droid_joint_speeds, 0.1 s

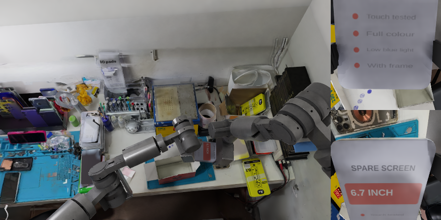R joints 10 111 82 78 -149 -23 -75, 428 -168 178, 3 16 -99, -99 13 -1, 96. L joints 27 109 -25 -43 -50 90 23, 442 -64 195, -1 -18 -98, -100 9 -1, 89. Camera 44 51 1379, 45 -1 -89, -7 -100 -2

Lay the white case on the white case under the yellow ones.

[-0.02, -0.02, -0.02, -0.08, -0.02, -0.12, 0.01, 0.41, 0.00, 0.00, 0.00, 0.00, 0.00, 0.01, -0.03, 0.50]
